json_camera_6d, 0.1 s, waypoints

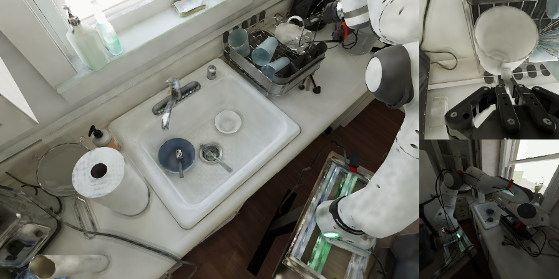R 398 -499 971, -53 -14 84, -77 49 -40, 10. Camera 835, 1 -46 -89
{"arm": {"position": [0.398, -0.499, 0.971], "rotation": [0.354, 0.862, 0.364, -0.773, 0.488, -0.405], "gripper": 0.010}}

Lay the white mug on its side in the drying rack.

{"arm": {"position": [0.397, -0.493, 0.976], "rotation": [0.361, 0.864, 0.351, -0.771, 0.488, -0.410], "gripper": 0.000}}
